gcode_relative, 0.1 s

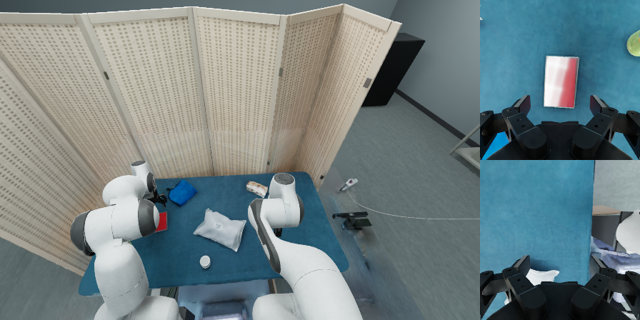R 323 -241 297, -4 -2 -100, -100 -4 4, 85. L 522 404 119, -21 -4 -98, -30 95 3, 85. Camera -83 -70 1144, 70 -2 -71, -2 -100 1

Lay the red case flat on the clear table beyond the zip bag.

T2 G91 G1 X1.3 Y1.5 Z-7.4 A-0.1 B0.0 C-0.5 S84.9
